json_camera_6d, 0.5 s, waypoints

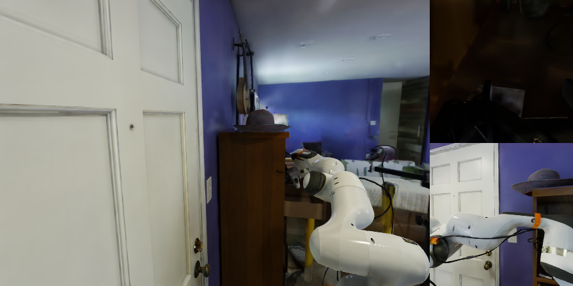R 322 286 1339, -89 45 9, 3 -14 99, 80. Camera 101, -3 -99 -13
{"arm": {"position": [0.322, 0.286, 1.339], "rotation": [-0.455, -0.884, -0.106, 0.032, -0.135, 0.990], "gripper": 0.080}}

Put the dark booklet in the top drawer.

{"arm": {"position": [0.330, 0.293, 1.327], "rotation": [-0.462, -0.877, -0.136, -0.011, -0.148, 0.989], "gripper": 0.081}}
